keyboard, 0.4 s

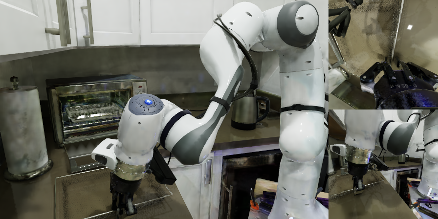R -125 438 535, -25 94 24, 44 33 -84, 28. Camera 457, 0 27 96, 100 0 0

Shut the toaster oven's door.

> d6 r19 s5 x1
